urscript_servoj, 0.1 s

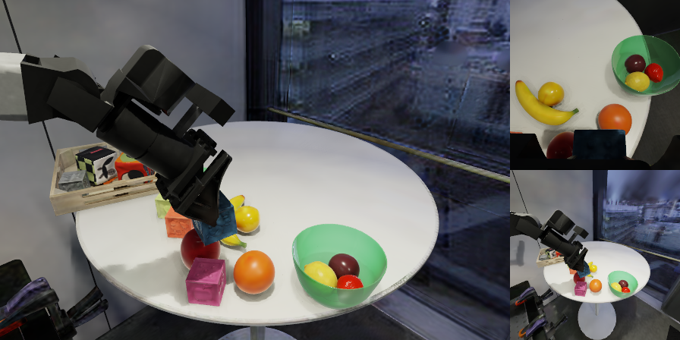R joints -18 97 87 -37 -1 -1, 419 -137 159, 66 -21 -72, -29 -96 1, 41. Camera 182 -478 455, 62 62 -48, 70 -71 0
servoj([-0.3169, 1.6877, 1.5261, -0.6393, -0.0093, -0.0209])
rq_move(113)

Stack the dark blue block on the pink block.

servoj([-0.3371, 1.6358, 1.3572, -0.4992, 0.0048, -0.0040])
rq_move(159)
